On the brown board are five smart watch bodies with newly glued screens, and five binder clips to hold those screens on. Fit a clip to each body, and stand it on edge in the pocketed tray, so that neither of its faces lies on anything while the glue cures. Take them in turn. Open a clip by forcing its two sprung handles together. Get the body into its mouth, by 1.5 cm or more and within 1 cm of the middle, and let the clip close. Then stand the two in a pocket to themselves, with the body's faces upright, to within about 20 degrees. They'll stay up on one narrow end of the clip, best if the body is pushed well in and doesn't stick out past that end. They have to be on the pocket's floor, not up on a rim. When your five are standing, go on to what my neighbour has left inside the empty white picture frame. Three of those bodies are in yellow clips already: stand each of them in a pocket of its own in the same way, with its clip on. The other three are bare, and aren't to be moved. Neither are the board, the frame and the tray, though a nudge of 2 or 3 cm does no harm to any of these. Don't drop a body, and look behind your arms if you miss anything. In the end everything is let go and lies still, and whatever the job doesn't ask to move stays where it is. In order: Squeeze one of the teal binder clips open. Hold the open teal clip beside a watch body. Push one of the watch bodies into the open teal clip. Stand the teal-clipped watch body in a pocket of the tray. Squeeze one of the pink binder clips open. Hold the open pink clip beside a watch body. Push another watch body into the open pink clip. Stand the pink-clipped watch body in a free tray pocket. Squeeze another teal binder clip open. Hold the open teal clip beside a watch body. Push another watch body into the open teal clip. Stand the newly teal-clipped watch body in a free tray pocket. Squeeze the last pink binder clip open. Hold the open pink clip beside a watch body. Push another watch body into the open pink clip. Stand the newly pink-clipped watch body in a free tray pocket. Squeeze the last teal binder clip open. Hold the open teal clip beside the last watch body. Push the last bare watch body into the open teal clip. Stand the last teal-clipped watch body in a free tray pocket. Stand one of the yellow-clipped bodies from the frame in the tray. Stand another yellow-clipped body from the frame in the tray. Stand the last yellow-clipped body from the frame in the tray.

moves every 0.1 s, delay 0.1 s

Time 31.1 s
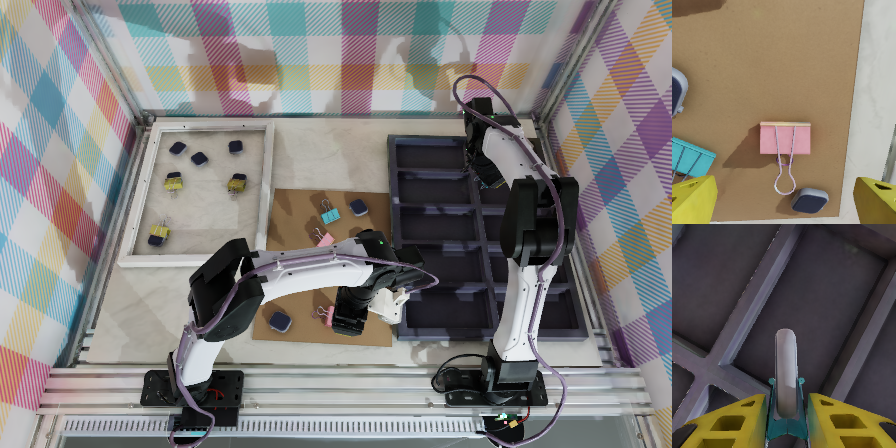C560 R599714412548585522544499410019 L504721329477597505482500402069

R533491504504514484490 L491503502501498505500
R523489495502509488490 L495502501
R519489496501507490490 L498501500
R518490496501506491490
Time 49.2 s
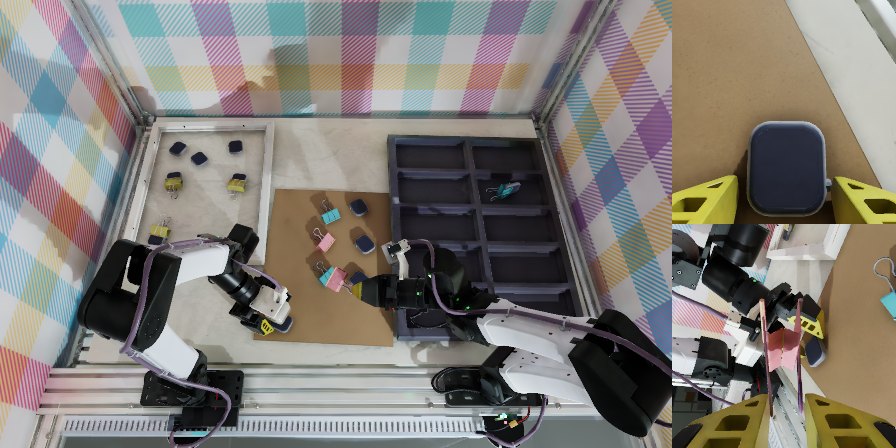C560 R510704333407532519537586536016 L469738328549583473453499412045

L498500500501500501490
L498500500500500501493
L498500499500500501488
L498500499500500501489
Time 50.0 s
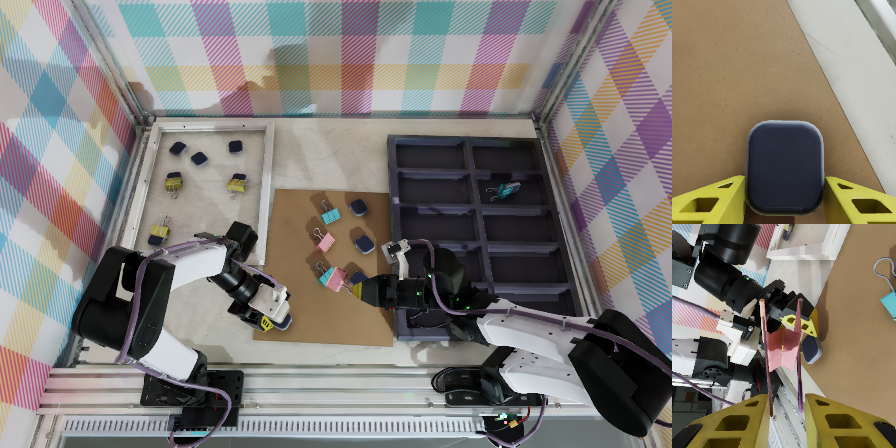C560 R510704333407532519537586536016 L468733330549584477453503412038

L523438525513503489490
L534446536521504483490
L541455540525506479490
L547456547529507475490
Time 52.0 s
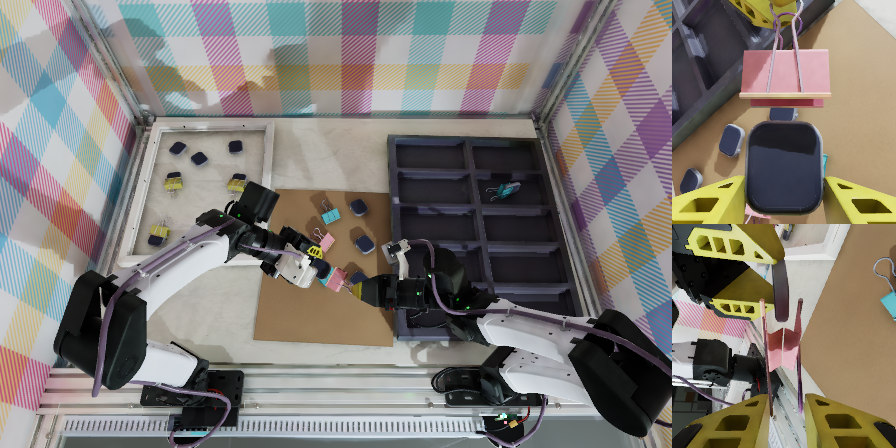C560 R510704333407532519537586536016 L491707348570571501452548426038

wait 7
L502501498499499500490
L504500496
L509500493498500500490
L513500491
L516501490497500501490
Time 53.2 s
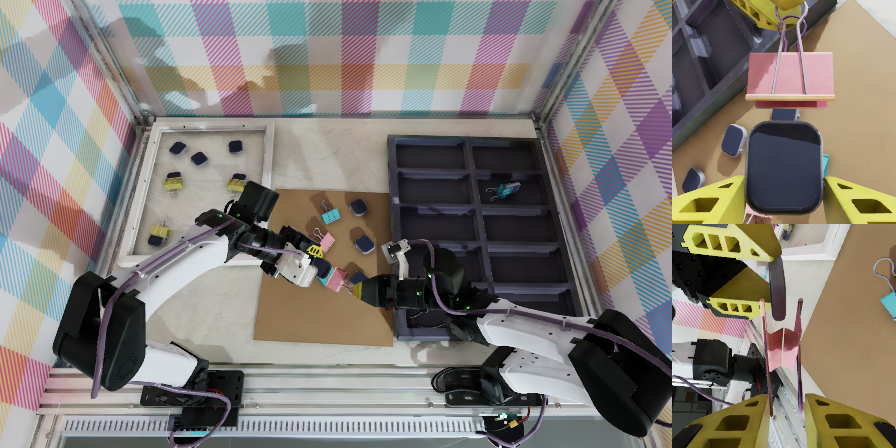C560 R510704333407532519537586536016 L492706347570571501452548426038

L516501492
L511502496
L508502500500497502490
L505501502501497502490
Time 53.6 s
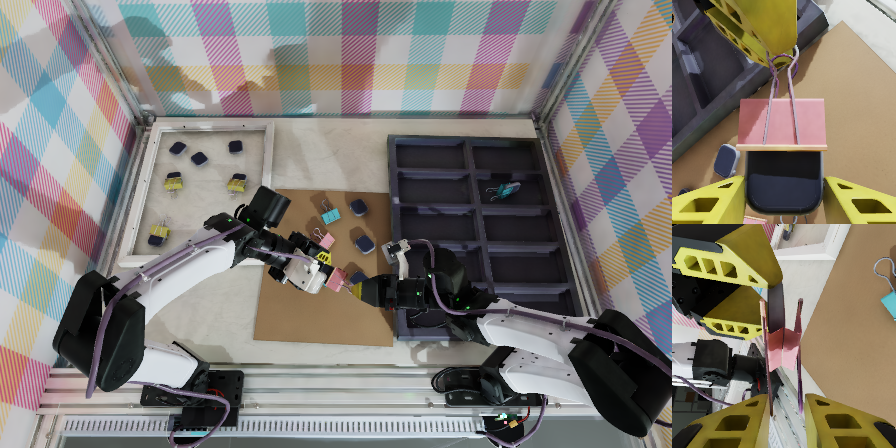C560 R510704333407532518537586536016 L496706343570571497451546426038

L504501503
L503501504
L502501504
L502502504
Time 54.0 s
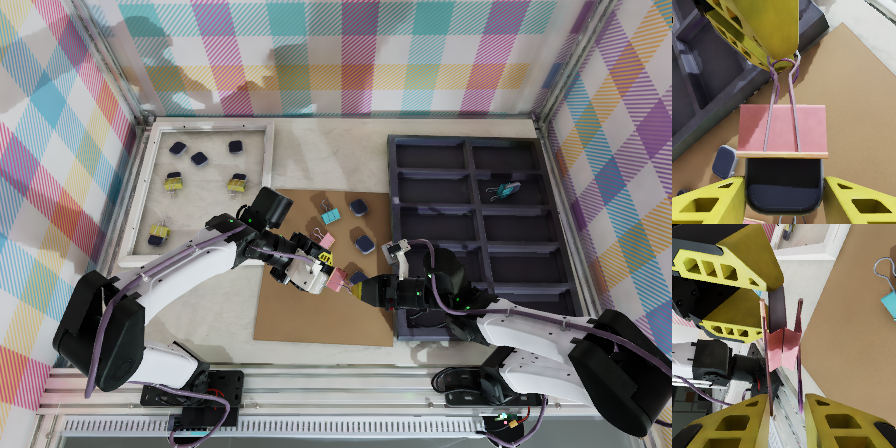C560 R510704333407532518537586536016 L496706343570571497451545425038

L502502504
L502501503
L501501502
hold
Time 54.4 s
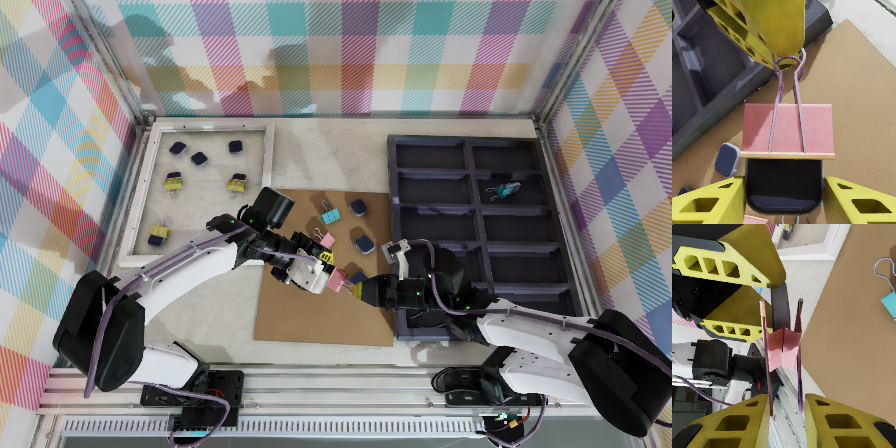C560 R510704333407532518537586536016 L497706344569572499452545425038

hold
hold
hold
hold
R500501500500500500538
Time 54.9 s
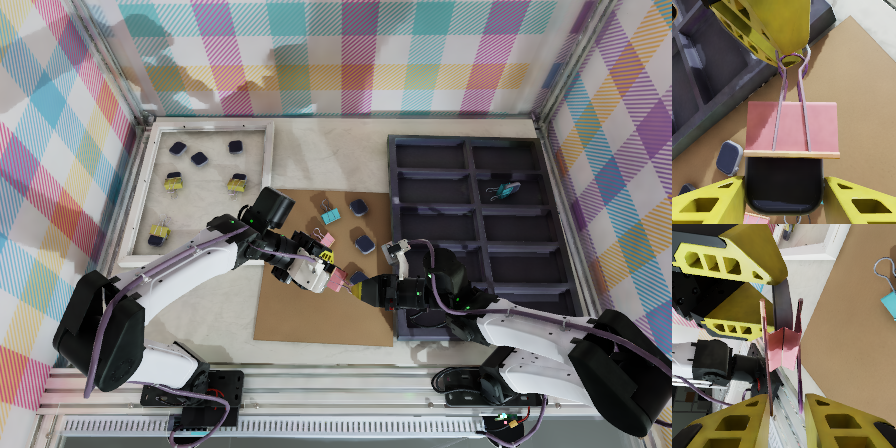C560 R510704333407532518537586536016 L497706344569572500452546425038

R500501500500500500538
R500501500500500500528
hold
hold
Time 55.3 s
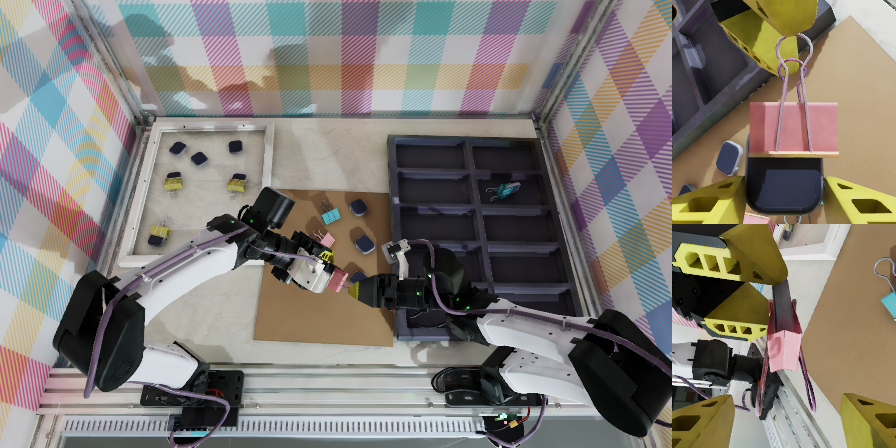C560 R510704333407532518537586536053 L497706344569572500452546425038

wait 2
R495500505498493496500
R489500509496486492500
R485500513494480491500
R485504507492475491500
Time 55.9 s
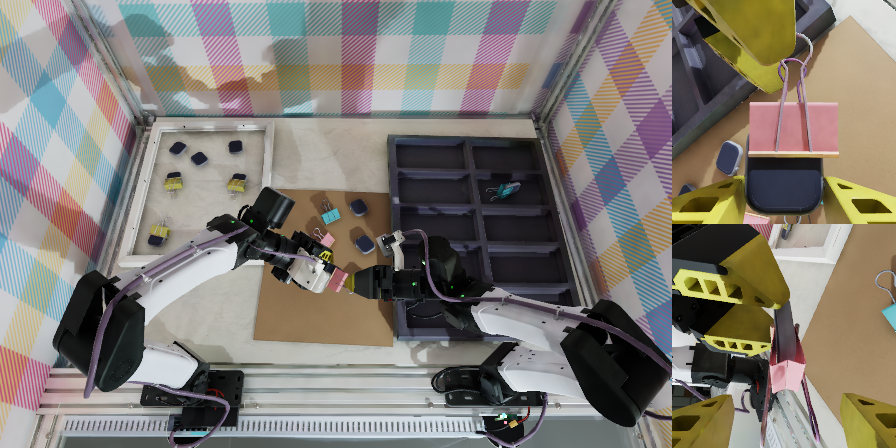C560 R507702338407535514538585537053 L497706344569572500452546425038

R488511499489473493500
R489513494487472496500
R495511488489479498500
R501508484491485499500
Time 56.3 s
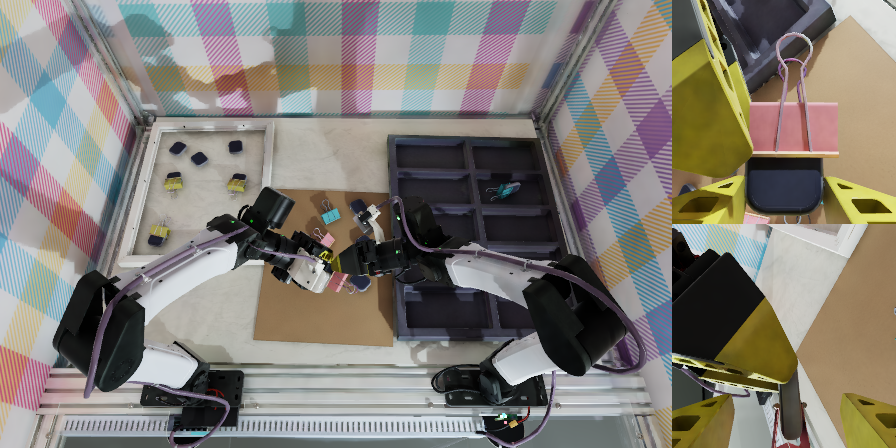C560 R501702345409540494535585540053 L497706344569572500452546425038

R505505482493491499500
R504503486494493500500
R503502490495495500500
R503502492496496500500
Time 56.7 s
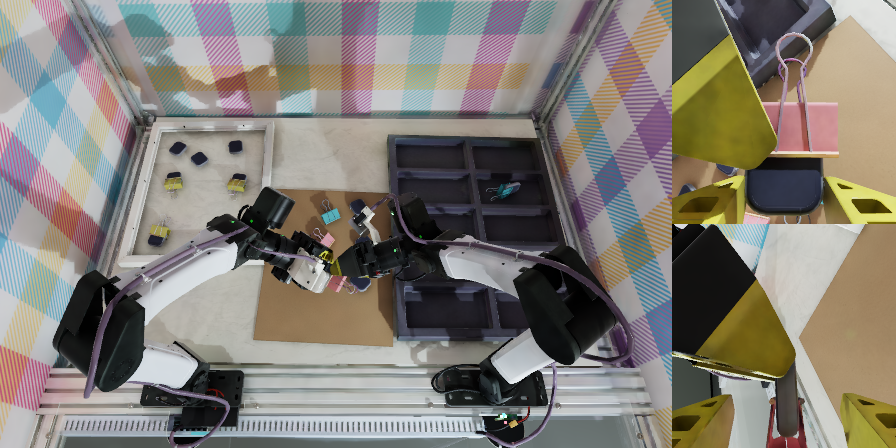C560 R501703342410540485532586539053 L497706344569572500452546425038

R502502494496497500500
R502503496497498499500
R501502498
hold
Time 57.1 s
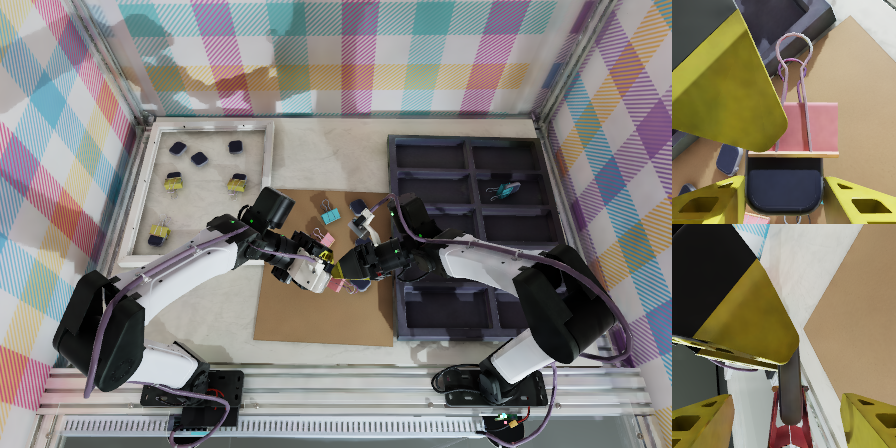C560 R501703341410540481531588537053 L497706344569572500452546425038

hold
hold
hold
R500500501500501500460
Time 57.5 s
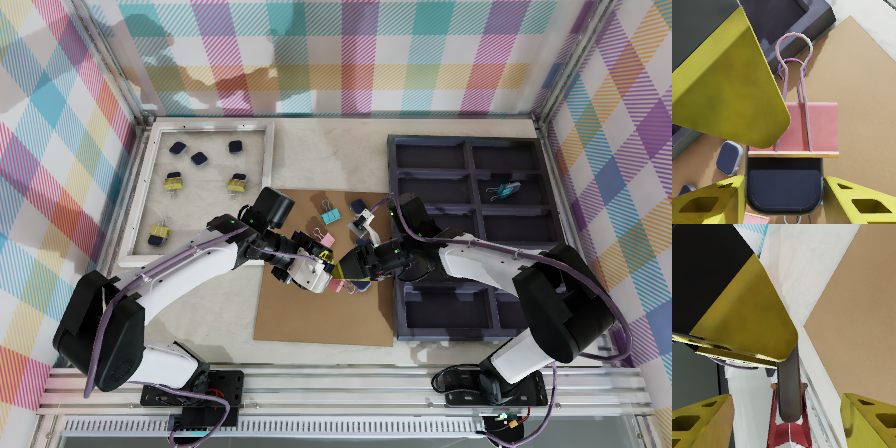C560 R501703340410540481531588537053 L497706344569572500452546425038

R500500501500501500460
R500500501500501500476
R499500500500501501490
R499500500500501501491
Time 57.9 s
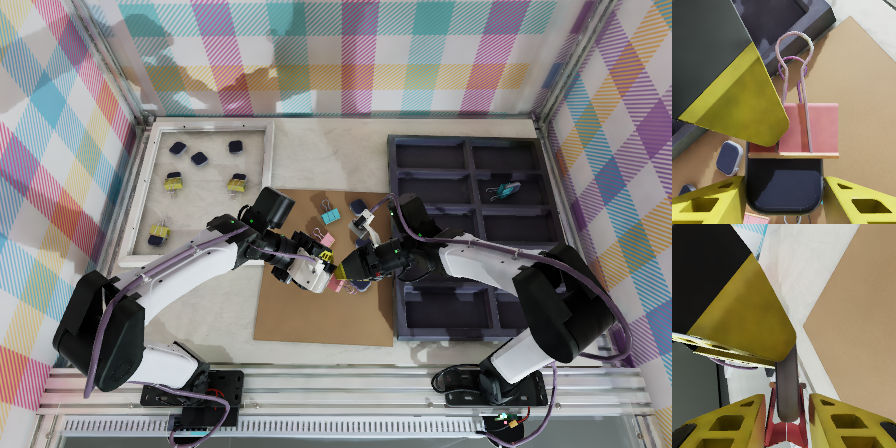C560 R501703340410540481531588537020 L497706344569572500452546425038

R499500500500501501491
R500500500 L500501500500501500533
L500501500500501500533
L500501500500501500520
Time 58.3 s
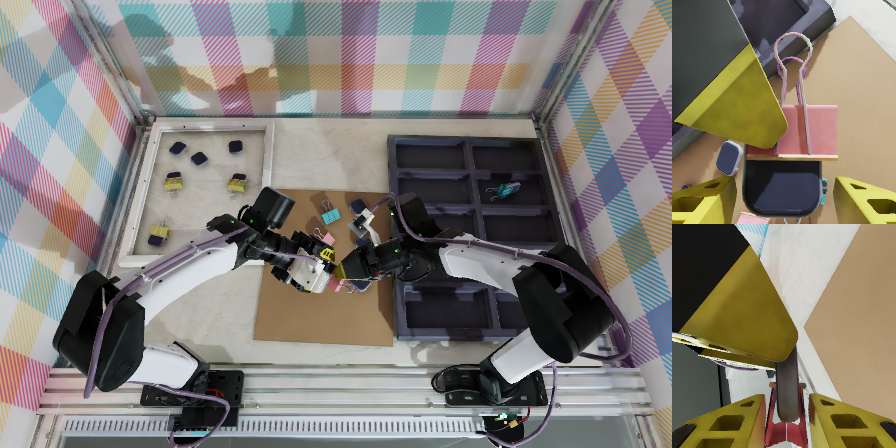C560 R501703341410539481531588536020 L497706344569572500452546425059

R501502498
R501502498
R501501498
L486494504
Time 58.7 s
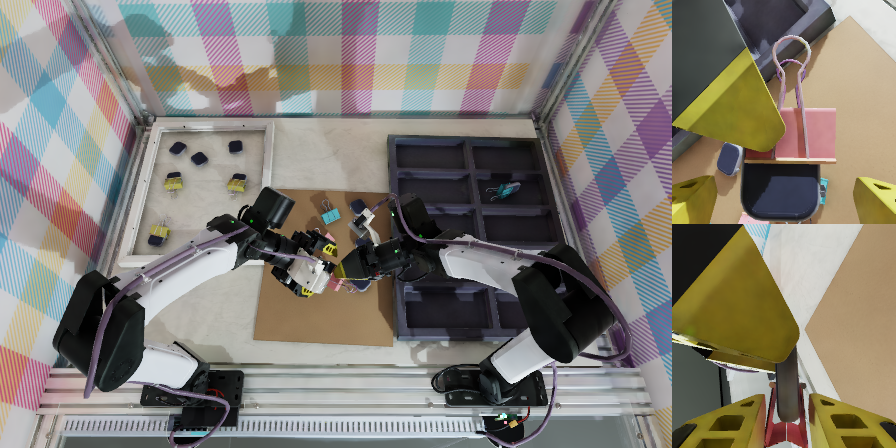C560 R501703341410539482531588536020 L497706344569572500452546426069

L472486509
L458486512497498508500
L454485512496498516500
R527511510496514486490 L458504504493497535500
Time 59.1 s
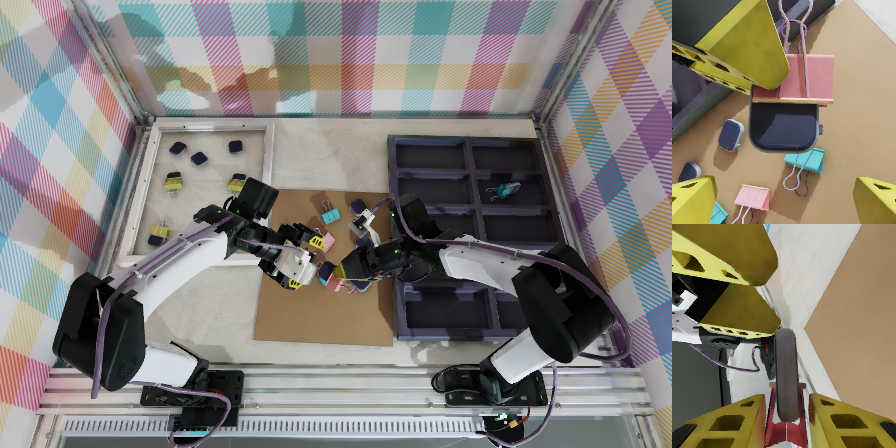C560 R501703341410539482531588536020 L489703349568574502453545424069

R553521520491529473490 L457530499490493555500
R575521529490540466490 L467547499493488569500
R582518531490544465490 L473547501501486575500
R584518530489545465490 L500538507515489569500
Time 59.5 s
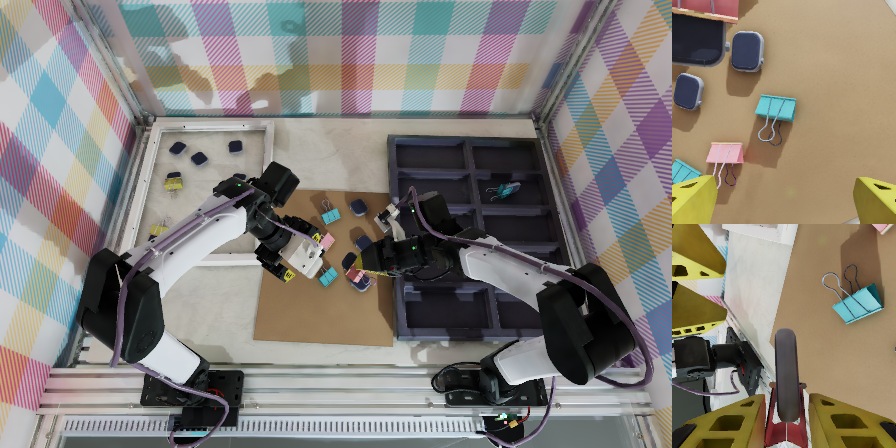C560 R515705348417555503554581521020 L485709351531595499439519423069

R586519530488546466490 L523531512525495560500
R587514531489547467490 L530524511527499546500
R587506535492548467490 L526519510527501534500
R586499536495547468490 L502506510520498523500
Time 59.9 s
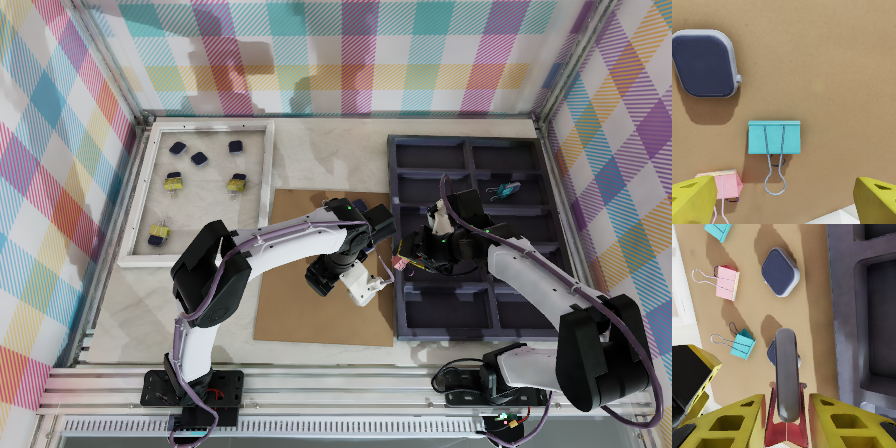C560 R540712357446579527578560483020 L500722349482597516430499429069

R587497536496547468490 L488496513514496516500
R589499534496547467490 L481492513510495512500
R591502533495547466490 L482492510507496510500
R592503530495547466490 L484494508506496509500
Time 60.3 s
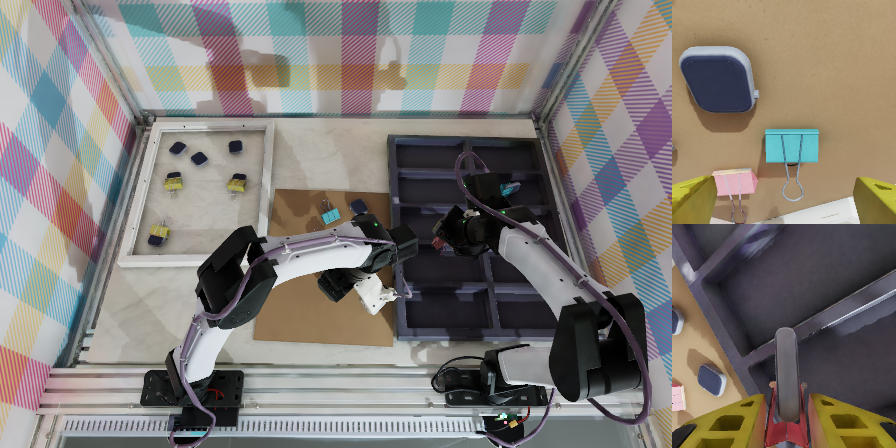C560 R564711368485590540576536447020 L503724350474593526430500429069

R592500529496546465490 L485495507505497509500
R591498528497544464490 L487496507504498508500
R590496527497542463490 L489499505503499506500
R582498527497536466490 L492500503501499504500
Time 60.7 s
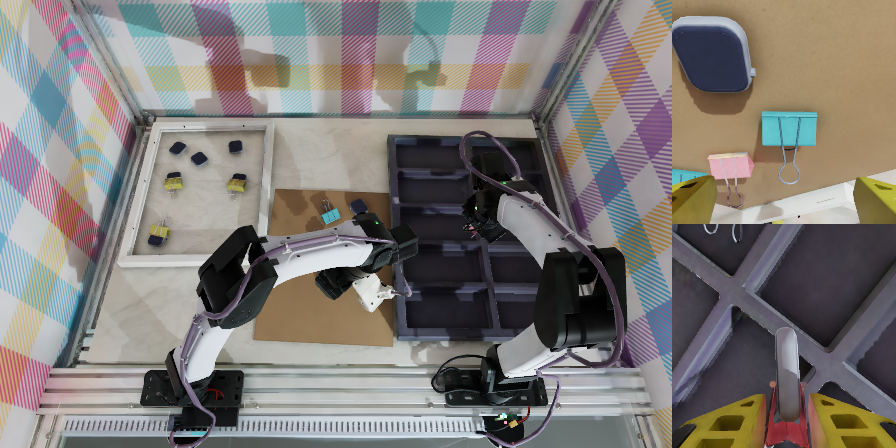C560 R588715379527591532555513417020 L500722351469591529431499427069

R574499526497531470490 L496501501
R551496514497521478490 L498501499
R532492503498513484490
R519489494498508488490
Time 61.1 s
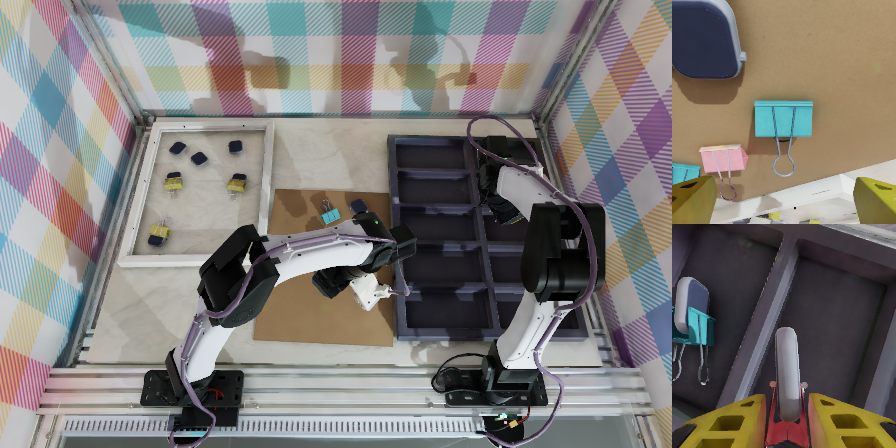C560 R605717388552583520533502406020 L498722352466589529432498427069

R514490494497506490490
R512491495497505492490
R511491495497504492490
R509494496497503493490
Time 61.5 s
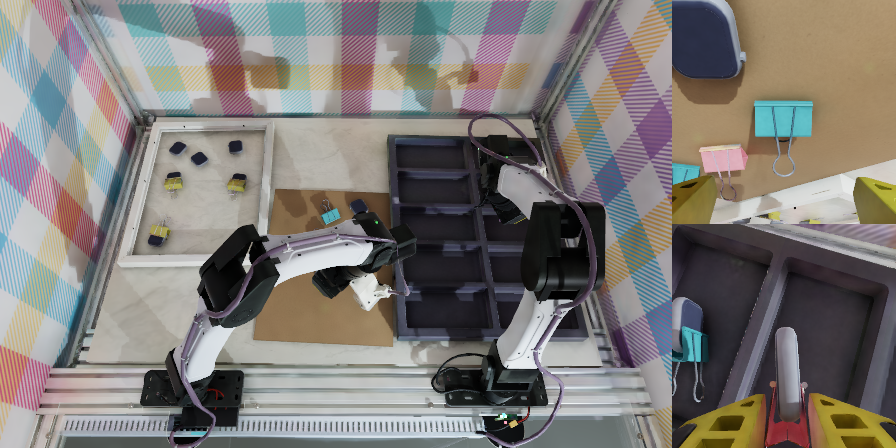C560 R607716388556580519530501405020 L498722352466589529432498427069

R507498495497502495490
R505500496497501496490
R503500498
hold
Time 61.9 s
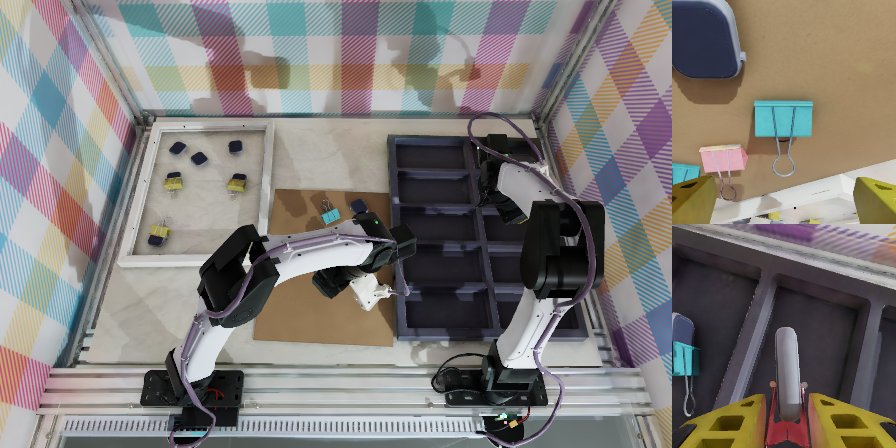C560 R609715387561578515528497404020 L498722352466589529432498427069

hold
hold
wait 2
R498513505502500501490 L503515506502500497500
R497525510504499501490 L506529511503500495500
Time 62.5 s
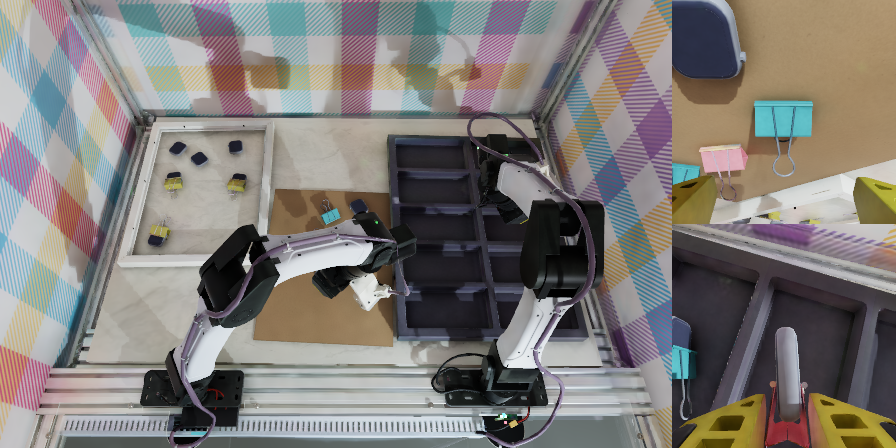C560 R609715386562577515527496404020 L498722352466589529432498427069

R497535507503499501490 L499536512503500496500
R497541501501499501490 L493537512502499497500
R497534498 L495529510
R497525500 L500521508501501499500
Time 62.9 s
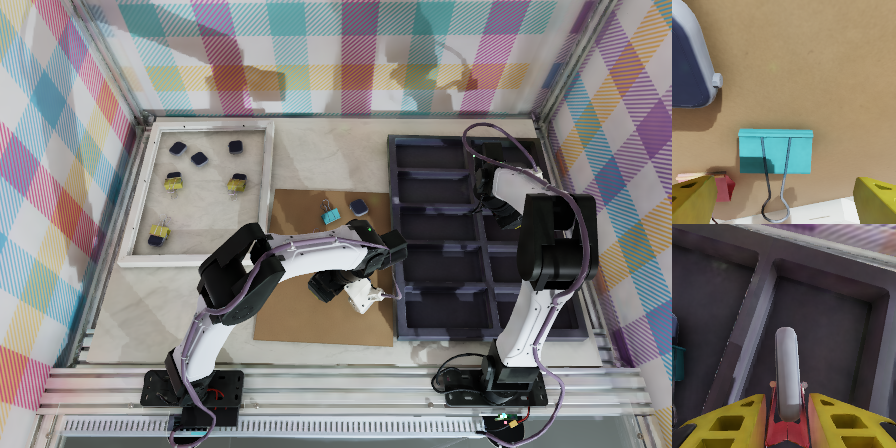C560 R610723387562577514527496404020 L495732353465589529434498425069

R497518500 L505516507
R497517498501499501490 L505515505500502500500
R497515496 L504512504
R497513496 L503509503
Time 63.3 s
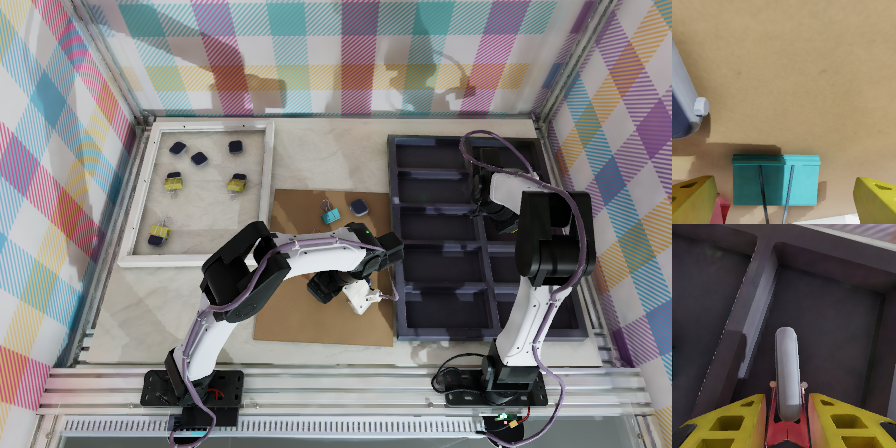C560 R610727388562577515527497404020 L494736354465589528434498425069

R497510496 L504506504
R497509496 L504504504
R497509495 L504504504
R497508496 L503503504
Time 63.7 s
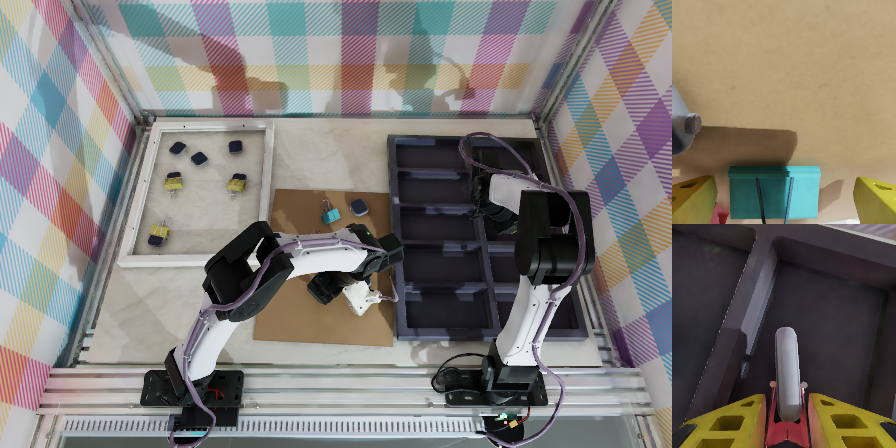C560 R610728387562577515527497404020 L495737354465589528434498425069

R497505499 L502503503
R498503500 L500501502
R498503500 L500501501
R498503500
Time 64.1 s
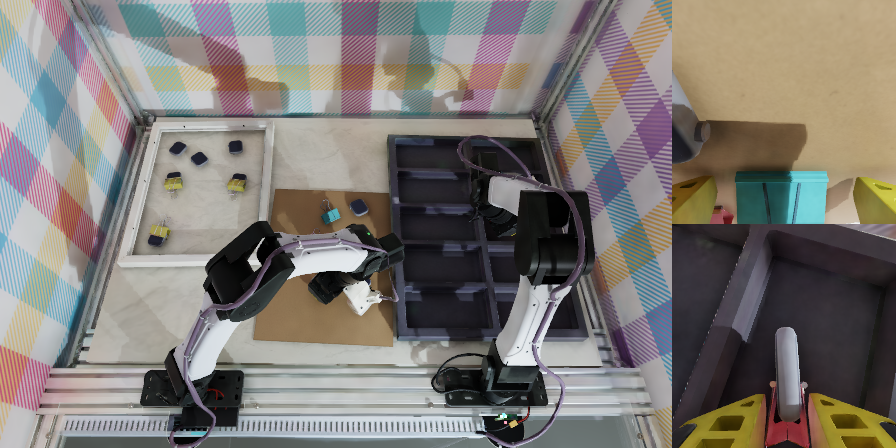C560 R610729387562577515527496404020 L495737354466589529433498426069

R498503500
R498503500
R498503500
R498503500
R498503500
R498503500
R498503500
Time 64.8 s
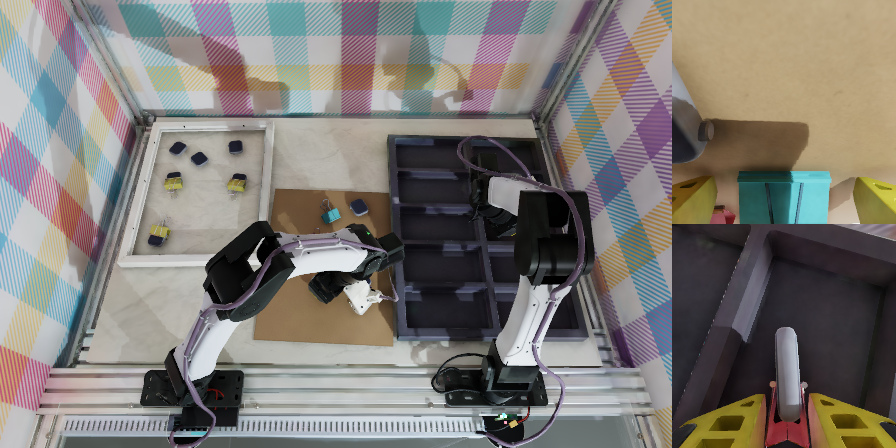C560 R609729387563577515528496404020 L495737355466589529433499426069

R498503500
R498503500500500502537 L499501499500500501480
R498503500500500502537 L499501499500500501480
R499502500500500502523 L498500498499500501483
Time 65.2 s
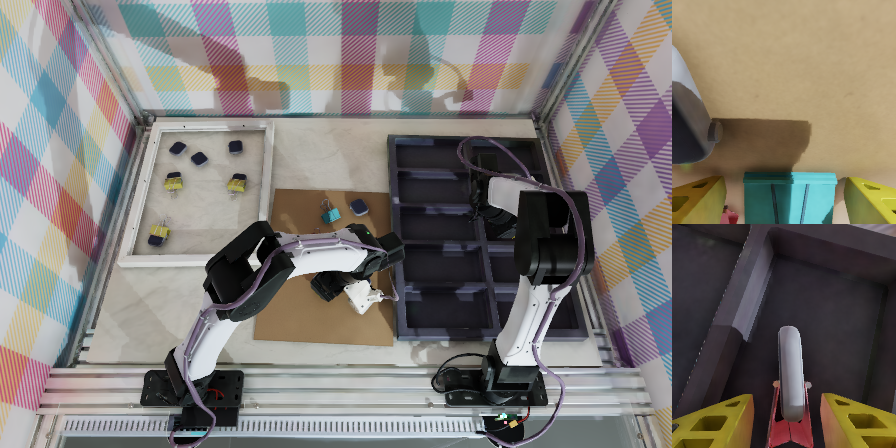C560 R609730387562577515528497404044 L496737355467590530433500426055

L496500497498500502493
L497500496498500502490
R502499499 L497500496498500502493
R499483498 L497500496498500502488
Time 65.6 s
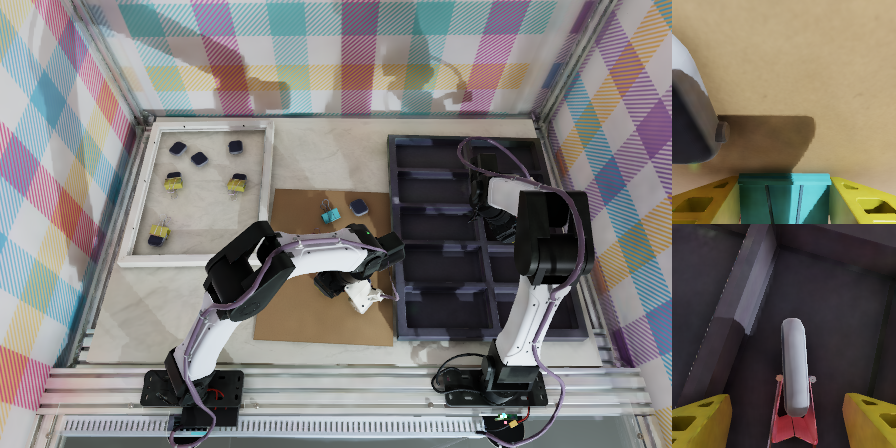C560 R608730387560578516528498404056 L496737356467589530433500426042

R495468497 L497500497498500502489
R487452496502498499512 L499483498500500500489
R479437496507495498512 L500467499501500498490
R459438488519483497507 L503449503499493494490
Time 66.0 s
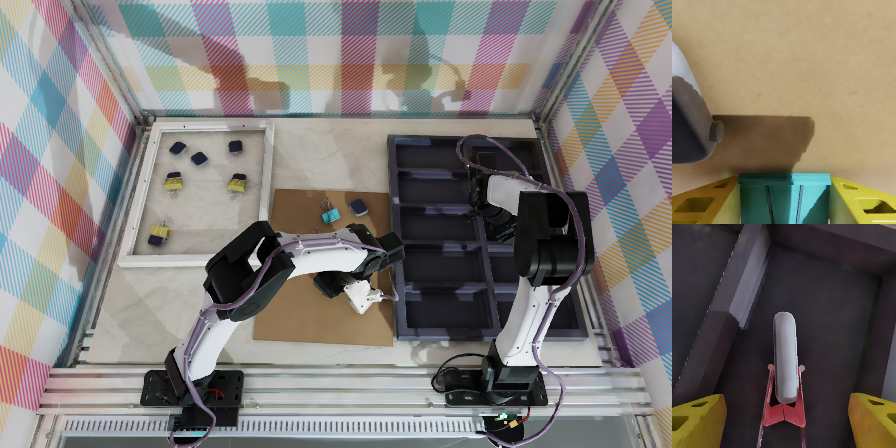C560 R606727386560579515530495405064 L495737355465589529433498426041

R445448479529474497500 L510433510498485488490
R435464471532470496500 L518436520496470477490
R431468482536469497500 L518448524494458470490
R429465497538474500500 L517464522489450468490
